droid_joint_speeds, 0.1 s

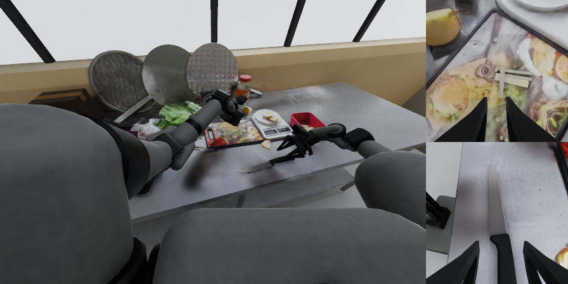R joints 2 66 3 -108 25 -9 -91, 430 -240 73, -16 78 -61, 98 19 -1, 45. L joints -38 0 -33 -76 21 60 -11, 643 -69 74, 45 -43 -78, -68 -73 1, 19. Torso joints 635. Base. Camera 64 60 523, 69 0 -72, -1 -100 0

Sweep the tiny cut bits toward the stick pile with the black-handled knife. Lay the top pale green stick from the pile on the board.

[-0.46, -0.34, -0.20, 0.47, -0.36, -0.33, -0.42, 0.48, -0.10, -0.14, -0.09, 0.47, -0.25, -0.41, -0.34, 0.78, 0.000, 0.000, 0.000, 0.00]
